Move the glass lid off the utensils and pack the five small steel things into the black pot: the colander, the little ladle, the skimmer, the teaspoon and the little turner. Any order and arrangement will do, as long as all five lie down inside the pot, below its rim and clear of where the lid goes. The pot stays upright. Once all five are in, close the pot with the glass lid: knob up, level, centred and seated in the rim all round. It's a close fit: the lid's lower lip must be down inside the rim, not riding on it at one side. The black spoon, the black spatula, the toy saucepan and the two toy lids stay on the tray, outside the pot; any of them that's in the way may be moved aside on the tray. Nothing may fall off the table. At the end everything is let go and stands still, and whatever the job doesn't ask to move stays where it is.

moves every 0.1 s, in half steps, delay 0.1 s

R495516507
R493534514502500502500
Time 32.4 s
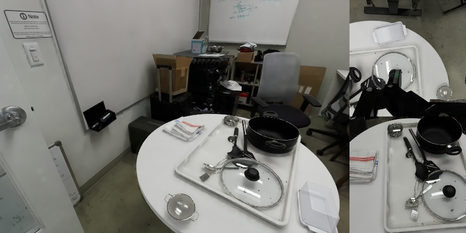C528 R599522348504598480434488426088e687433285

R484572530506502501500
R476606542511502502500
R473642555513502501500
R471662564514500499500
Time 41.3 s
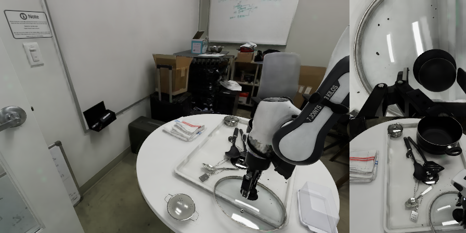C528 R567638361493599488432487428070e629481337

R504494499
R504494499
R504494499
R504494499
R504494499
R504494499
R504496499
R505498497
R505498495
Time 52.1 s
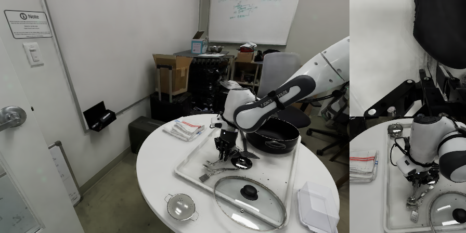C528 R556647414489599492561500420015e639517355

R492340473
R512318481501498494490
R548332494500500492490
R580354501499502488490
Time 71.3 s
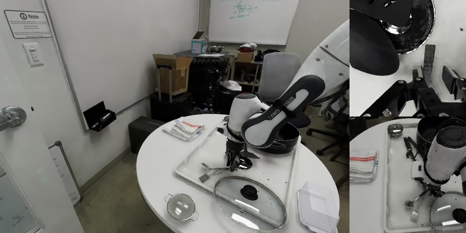C528 R562647401498600501502501400033e628503346

R509502504499506496500
R511502504497504495500
R511502502497504497500
R507502503
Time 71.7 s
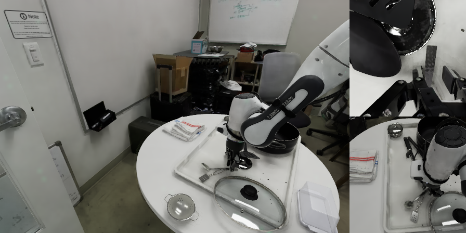C528 R563647402499600500501500400033e628503346

R504502501
hold
hold
hold
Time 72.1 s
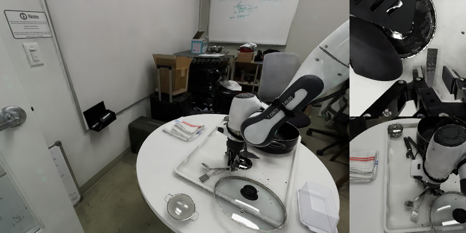C528 R563648402500600500500500400033e629503347

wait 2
R498504500
R498508500
R498512500
R498514500
R498514498
R500514498
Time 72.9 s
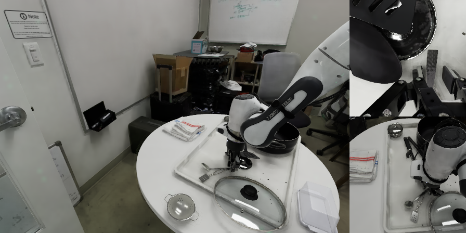C528 R564649402500600499500499400033e629504347

R498510498
R498508500
R498508498
R498508498
R500508498502498500467
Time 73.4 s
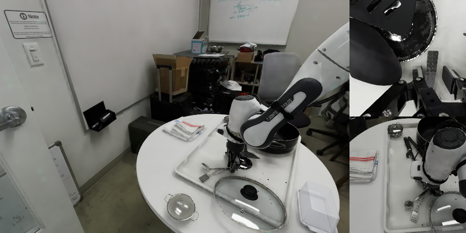C528 R564650402500600499499499400033e629505347

R500508498502498500467
R500508498502498500471
R501510496500500500480
R501510496500500500487
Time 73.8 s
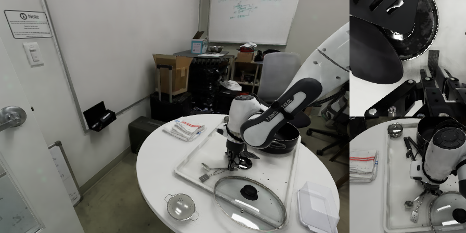C528 R563649403500600500500500400014e629505347

R501510496500500500487
R501510496500500500487
R501510496
R501510496
R501510496
R501510496
R501510496
R501510496
R501510496
R501510496
R501510496
R501510496
R501510496
R501510496
R501510496
R501510496
R501510496
R501510496
R501510496
R500494498
R500480498
R500446500
R500410500
R500360500
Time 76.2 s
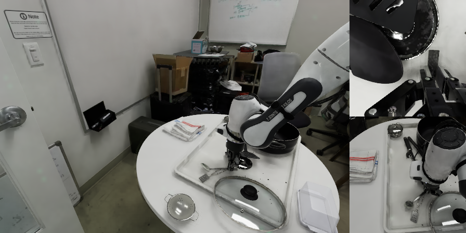C528 R563649403500600500500500400013e629504347

R507318496
R523308495
R539314493
R575356508
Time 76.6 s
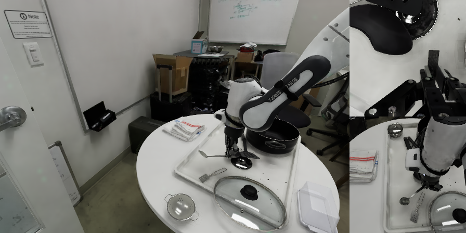C528 R560630406499600502500502400013e631493345

R604396524
R637436548
R658460566
R667470578
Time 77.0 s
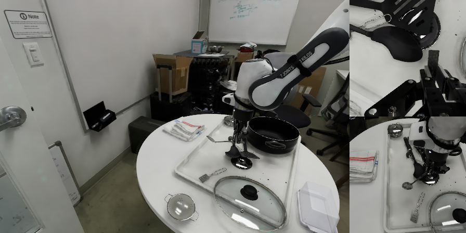C528 R571618413500600501498501400013e638482346

R664470583
R656468584
R649466582
R645464583
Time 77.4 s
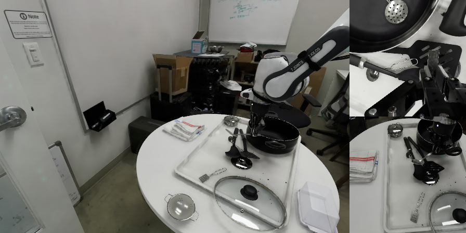C528 R596618428501600500498500400013e649480352

R643466583
R642466587
R641466592
R628478589
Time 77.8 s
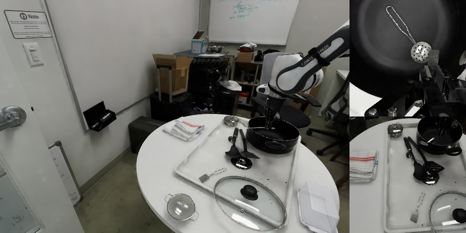C528 R619617441501600500498501400013e659481357

R615490585
R582528566
R556562549
R523592530
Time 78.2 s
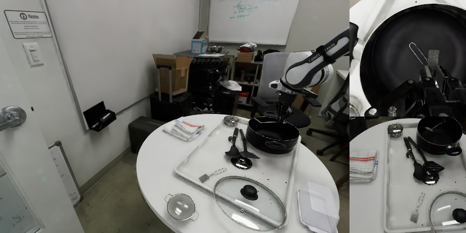C528 R637618453501600500498500400013e667484361

R504610520
R494602520
R493588524505496503490
R493562526505496503490
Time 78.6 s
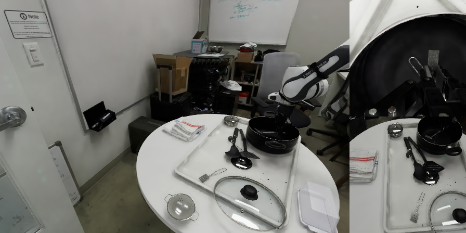C528 R640635452501600497498497400013e668497365

R494542528507496503490
R496528529507496503490
R496522528507496503490
R497518525507496503490
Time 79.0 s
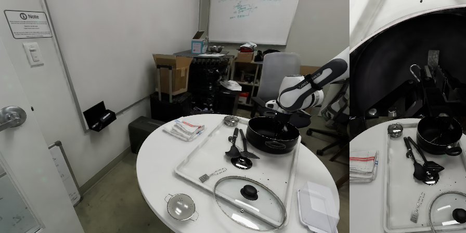C528 R639644453501600497498497400013e667506367

R499514523506496501490
R499504523506496501520
R499496523506496501520
R498490521504496501520
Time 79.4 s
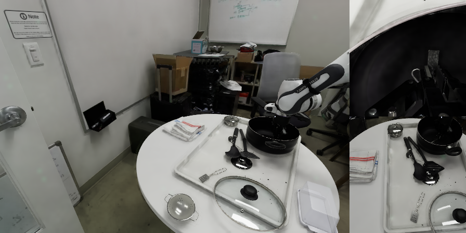C528 R639648453501600497499497400013e667509367

R501490516504496501512
R501490516
R501488514
R501490512
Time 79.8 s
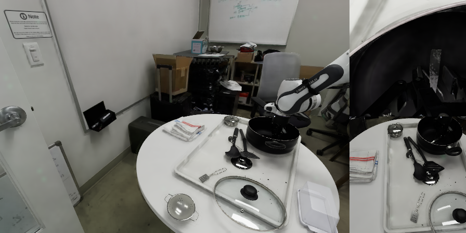C528 R639648454501600498499498400033e666510367

R498490509
R499494504
R498496500
R500496498
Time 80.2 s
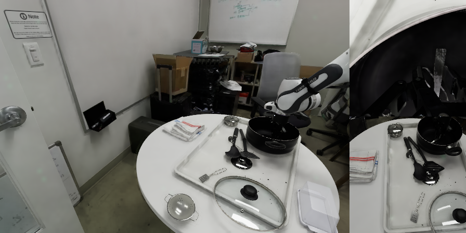C528 R639647456501600500501500400033e666510367

R502496498
R502496498
R502496498
R502496498
R502496498
R502496498
R502496498
R501498496
R501498496
R501500496
R501500496
R501500496
R501500496
R501500496
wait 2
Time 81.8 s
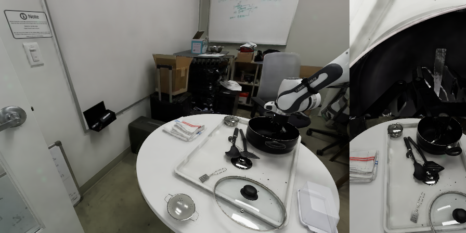C528 R639647456500600500501500400033e666510367

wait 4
R500480500
R500462500
R500418500
R500380498
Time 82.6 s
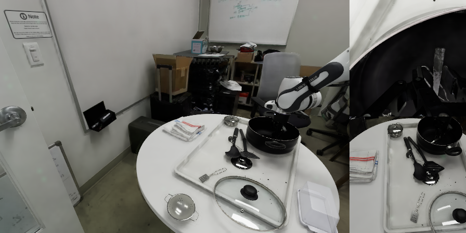C528 R639645456500600500501500400033e666507367

R499348494
R499330486
R483348469494498501500
R466372458494496501500
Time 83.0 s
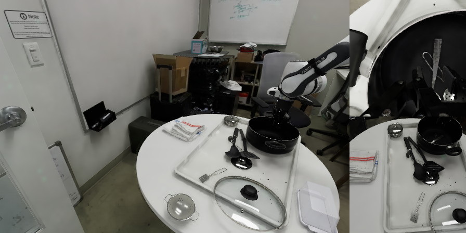C528 R639625459500600502501502400033e667493364

R425424439497490503500
R393468425498486502500
R361504416498480502500
R340522416502478502500
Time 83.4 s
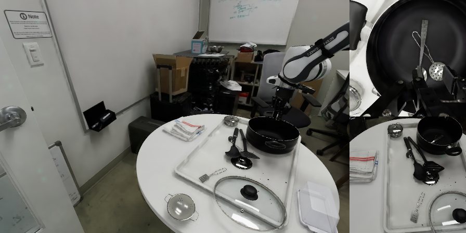C528 R629611452498600501506501400033e665481359

R331528422507478503500
R333528428509478502500
R336528434509478502500
R337530438511478502500
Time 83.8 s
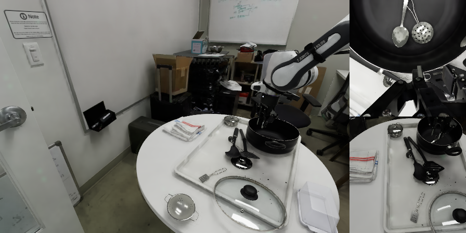C528 R603615437496600500519501402033e655480355

R336534442511480504500
R334540444511480504500
R331542447511478504500
R326542452511478504500
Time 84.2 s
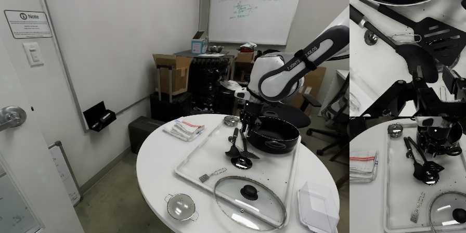C528 R580617424494600502531504405033e645482351

R323542457511478506500
R322544462511480506500
R343552467511484504500
R364560470509486502500
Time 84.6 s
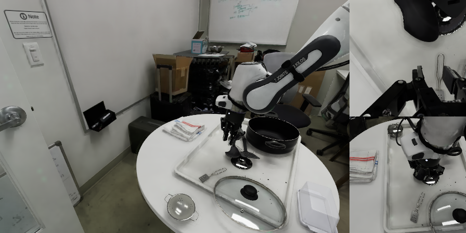C528 R556621412492600504542507410033e635489347

R413574478505490497500
R454584486503494493500
R484576500500498492500
R498564511501502494500
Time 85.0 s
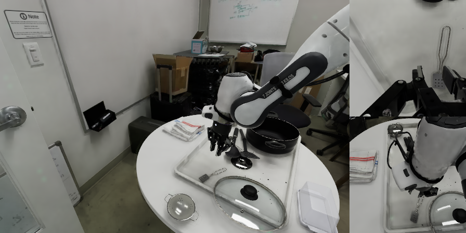C528 R544629404491600504548508413033e628497344

R498540519503502493500
R495524522503502495500
R491514523
R492510520
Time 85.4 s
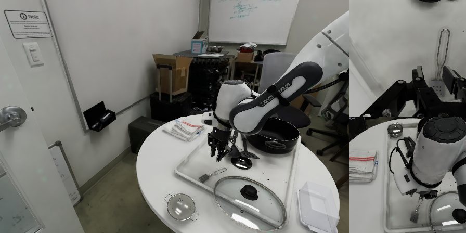C528 R544634403492600503548507413033e627501345

R492512518
R494514518
R489512517
R485504518
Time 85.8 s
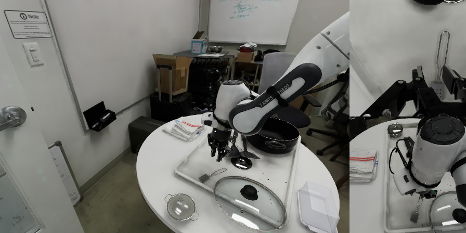C528 R545635403494600503549506413033e627502345

R485496514
R486490511
R491488506
R496492501
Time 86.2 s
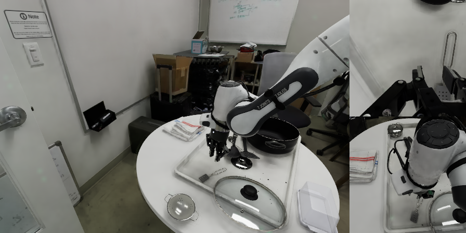C528 R544636406494600505548507412033e627506345

R500496498
R503500495
R503500495
R503500495
R503500495
R503500495
R503500497
R505500497
R503500497
R503500497
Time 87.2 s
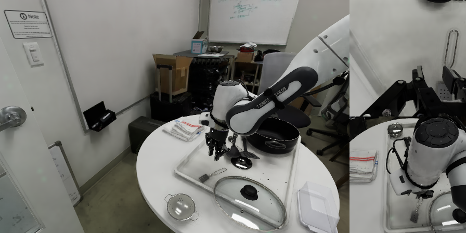C528 R543635406494600505548507412033e626506345

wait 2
R500496500
R500496502
R507508496
R515520493498500498500
R523538485495500497500
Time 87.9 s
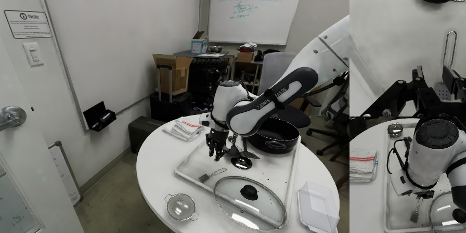C528 R544636405495600504548506412033e627506345

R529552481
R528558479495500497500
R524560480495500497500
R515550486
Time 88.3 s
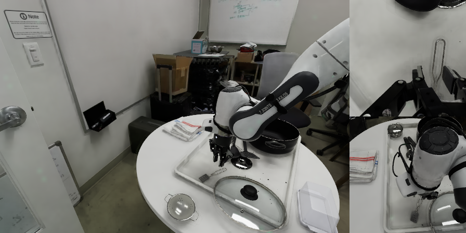C528 R549642402498600501548502412033e627507345

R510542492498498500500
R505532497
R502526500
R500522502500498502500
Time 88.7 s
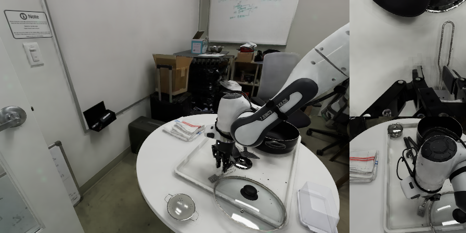C528 R552647399500600499548499412033e627509346

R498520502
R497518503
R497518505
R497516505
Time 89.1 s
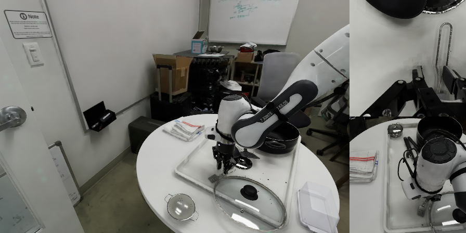C528 R552648398501600498548498412033e627510346

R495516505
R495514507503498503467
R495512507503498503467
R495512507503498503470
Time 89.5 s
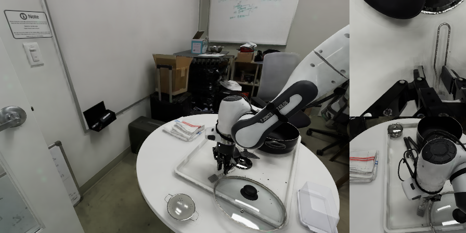C528 R553649398501600498548498412026e627510346

R495514507502498502479
R497514505502498502489
R499516504
R499514504
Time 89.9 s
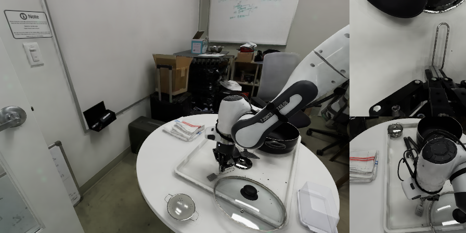C528 R552649398500600499547499412000e627510346

R499514504
R499514504
R499514504
R499514504
R499514504
R499514504
R499514504
R499514504
R499514504
R499514504
R499514504
R499514504
R499514504
R499514504
R499514504
R499514504
R499514504
R499514504
R499514504
R498502502502498502514
R498488502
R506478501500498500507
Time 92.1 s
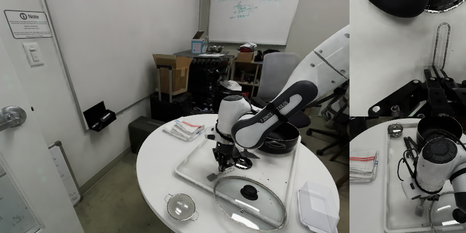C528 R552649399499600499548499412007e627510346

R516470499
R531468501500500498509
R546468504502502498513
R553474507502502498519
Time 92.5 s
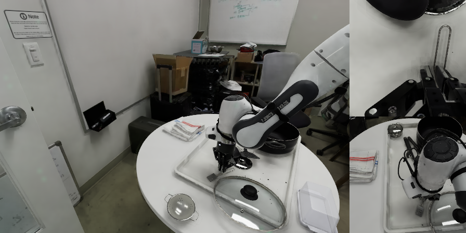C528 R552648399499600499547500412013e627509346

R555480506502502498510
R540486504501502496509
R526490498
R512486497
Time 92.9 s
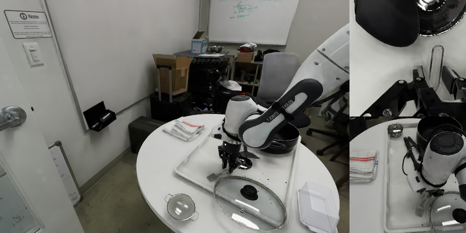C528 R559649400499600499545500411032e629507348

R505482497
R505482497
R505484497
R505484497
R505484497
R505484497
R504484499
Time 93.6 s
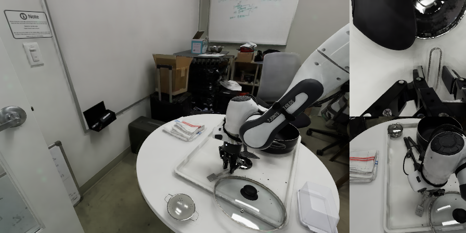C528 R560650400500600499546499411032e629506348

R502486502
R502490502
R502496502
hold
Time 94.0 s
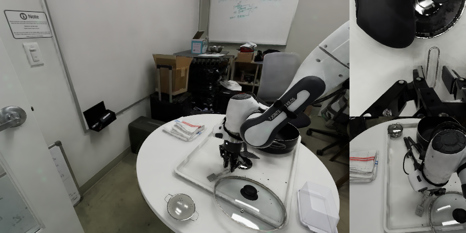C528 R560647400500600500546500411032e629504347

hold
hold
hold
hold
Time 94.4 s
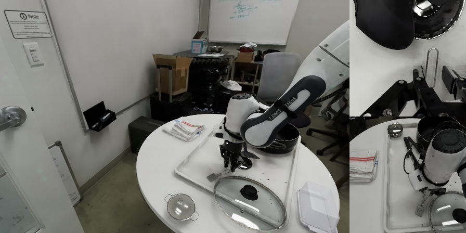C528 R561647400501600500546500411032e629504347

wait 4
R498506500
R498512500
R498514500
R498518500
R498520500
R496520501
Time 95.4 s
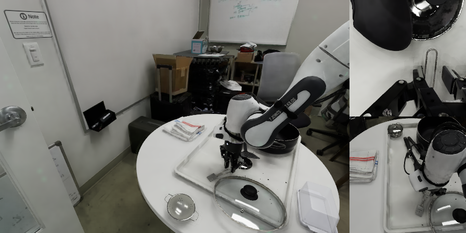C528 R561648400501600500546499411032e629504347

R495518503
R493516506
R493512506
R492510508
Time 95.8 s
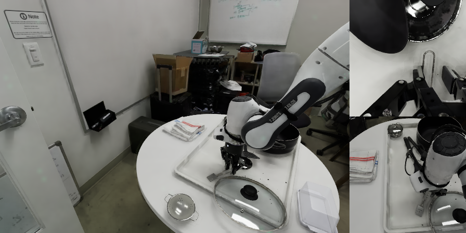C528 R562649399502600499546498411032e629505347

R490508508501500504468
R490508508501500504468
R492510508501500504471
R491510506501500504481
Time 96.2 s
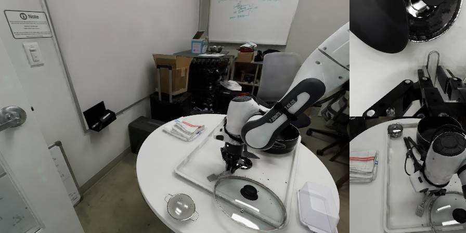C528 R562649399501600499546499411018e629505347

R493510506500500502485
R495510503500500502485
R496510501500500502485
R500510498
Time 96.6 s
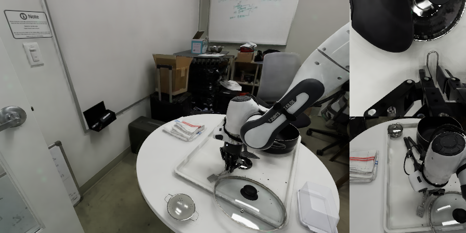C528 R561649400501600500546500411016e629506347

R500510498
R500510498
R500510498
R500510498
R500510498
R500510498
R500510498
R500510498
R502510498
R501510496
R501510496
R501510496
R501510496
R501510496
R501510496
R501510496
R500494498
R500480498
R500446498
R500412500
R502362498
R508322492
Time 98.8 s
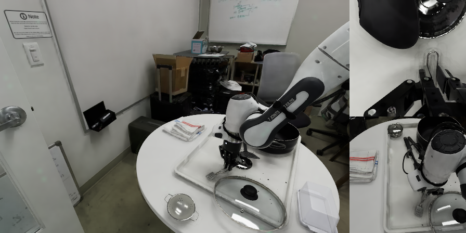C528 R559646402499600501546502411016e630503347

R528312486495506497490
R545318482492512493490
R573358488492530493490
R593396494490546494490
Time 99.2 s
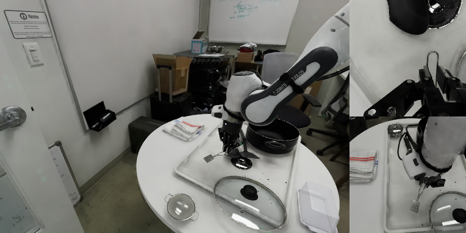C528 R557625406498600503543504410016e633490346

R611436504491562496490
R622460514491572496490
R622472522493576495490
R616472526496578499490
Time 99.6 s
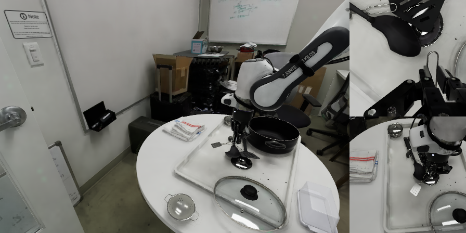C528 R570618411500600502515502401016e638481346

R608472527496580501490
R604470526498580500490
R604468526498582500490
R603468529498582500490
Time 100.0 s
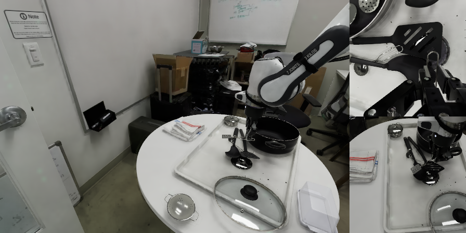C528 R585618419501600501475501403016e641479347

R600468527498582502490
R601468529497580503490
R600470527497580503490
R599470529497580503490
